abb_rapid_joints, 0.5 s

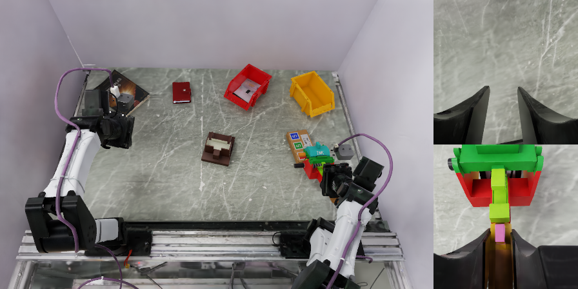R joints -33 37 28 -43 -23 -29, 180 -360 90, 69 3 -72, 7 -100 2, 24. L joints 4 73 60 -45 9 15, 297 303 150, 54 -14 -83, -24 -97 0, 37. Camera -200 28 953, 52 -3 -85, 0 -100 3
T_ROB_R: MoveAbsJ [-32.7,37.3,28.3,-43.3,-23.4,-29.1], vmax, fine, tool0;
T_ROB_R: g_MoveTo 23.8;
T_ROB_L: MoveAbsJ [3.7,72.7,60.3,-45.0,9.4,15.1], vmax, fine, tool0;
T_ROB_L: g_MoveTo 37.4;

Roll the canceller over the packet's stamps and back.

T_ROB_R: MoveAbsJ [-33.2,36.6,28.7,-39.5,-32.8,-30.6], vmax, fine, tool0;
T_ROB_R: g_MoveTo 0.0;
T_ROB_L: g_MoveTo 38.3;
